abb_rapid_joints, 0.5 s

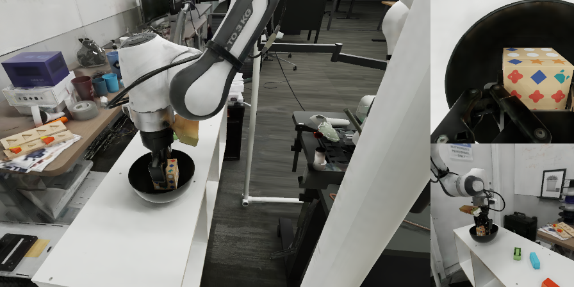R joints 18 40 2 -103 -4 142 14, 610 217 45, -2 -1 -100, -14 99 -1, 59. Camera 417 652 497, 11 -79 -60, -99 -14 0
MoveAbsJ [17.6,40.3,1.9,-102.6,-3.8,142.0,13.9], vmax, fine, tool0;
g_MoveTo 58.5;

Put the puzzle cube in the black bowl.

MoveAbsJ [17.7,42.7,1.7,-101.7,-4.0,145.0,14.0], vmax, fine, tool0;
g_MoveTo 18.6;
